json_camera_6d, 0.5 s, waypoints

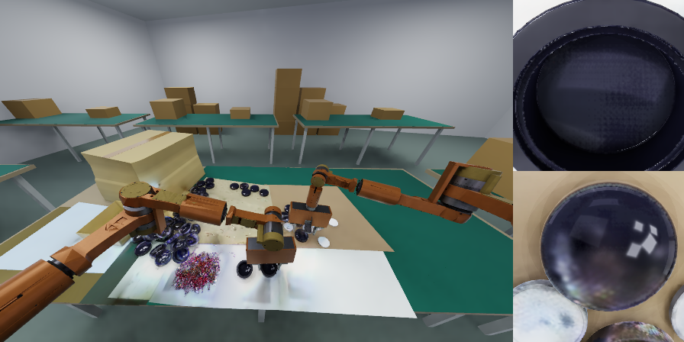R 217 273 656, 0 84 54, -98 -9 15, 79. L 46 355 533, 1 85 53, 100 -2 1, 62. Base. Camera 635, 0 -84 -54
{"right": {"position": [0.217, 0.273, 0.656], "rotation": [-0.173, 0.527, -0.832, -0.985, -0.094, 0.145], "gripper": 0.079}, "left": {"position": [0.046, 0.355, 0.533], "rotation": [-0.020, -0.529, 0.848, 1.000, -0.018, 0.013], "gripper": 0.062}, "base": [0.000, 0.000, 0.000]}

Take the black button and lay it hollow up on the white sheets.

{"right": {"position": [0.214, 0.279, 0.663], "rotation": [-0.173, 0.526, -0.833, -0.985, -0.093, 0.145], "gripper": 0.079}, "left": {"position": [0.046, 0.358, 0.538], "rotation": [-0.022, -0.534, 0.845, 1.000, -0.014, 0.017], "gripper": 0.056}, "base": [0.000, 0.000, 0.000]}
